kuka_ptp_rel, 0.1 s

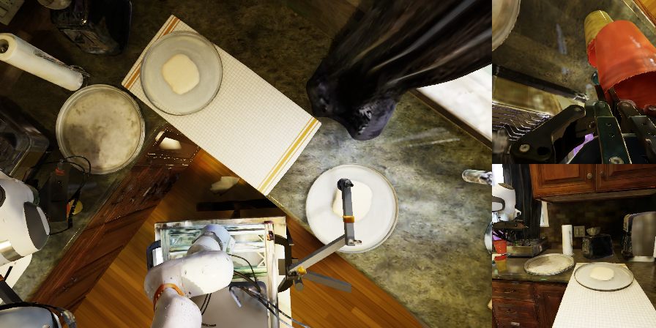R joints 18 -23 43 -138 57 132 -69, 177 509 234, -18 53 -83, -98 -12 14, 4. Camera 331 -191 900, 0 7 -100, 6 -100 -7

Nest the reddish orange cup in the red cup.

PTP_REL {A1 -0.08, A2 0.77, A3 0.81, A4 0.56, A5 -0.30, A6 0.59, A7 0.48}
GRIP(0.0)
